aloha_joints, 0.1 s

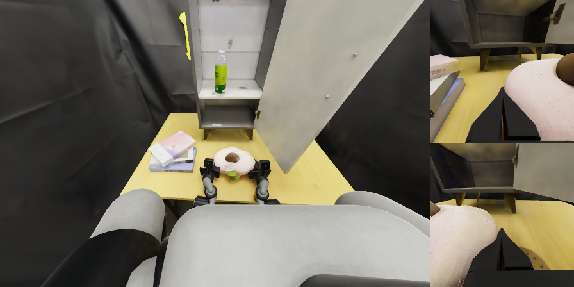R joints 39 17 -7 -120 -1 -14 2, 471 -149 65, 100 9 2, 9 -100 1, 0. L joints 37 12 -14 -115 -9 -13 1, 482 76 59, 98 -19 0, -19 -98 -1, 0. Torso joints 621. Base. Camera 63 61 597, 71 1 -70, 0 -100 -1
[0.647, 0.206, -0.245, -2.015, -0.163, -0.221, 0.015, 0.00, 0.689, 0.300, -0.116, -2.097, -0.022, -0.238, 0.028, 0.00, 0.621, 0.000, 0.000, 0.000]

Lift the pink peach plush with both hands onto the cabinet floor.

[0.655, 0.191, -0.257, -2.023, -0.173, -0.206, -0.011, 0.00, 0.697, 0.295, -0.127, -2.108, -0.027, -0.220, 0.008, 0.00, 0.621, 0.000, 0.000, 0.000]
